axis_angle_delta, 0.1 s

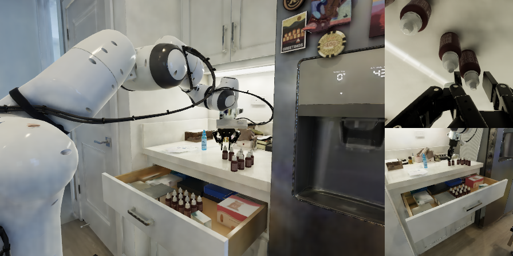R 805 -164 61, 27 10 -96, -33 94 0, 32. Camera -183 -369 278, 93 36 -12, 36 -93 0

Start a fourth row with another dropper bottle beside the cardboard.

position: 0.0 0.0 0.1; gripper: 0.0
